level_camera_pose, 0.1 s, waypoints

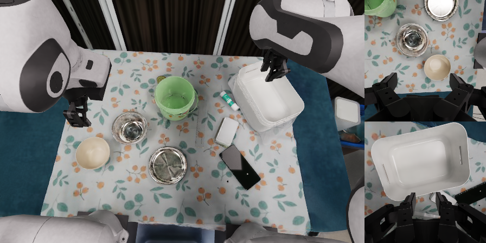R 283 598 411, 2 100 -9, 19 -9 -98, 34. L -227 550 258, -1 100 -5, -9 -5 -100, 85. Camera 838, 2 93 37, 100 -2 0
R571649353502600491519491402034 L443637314499600495491495400085

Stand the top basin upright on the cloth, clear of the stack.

R572656372505599487532486406034
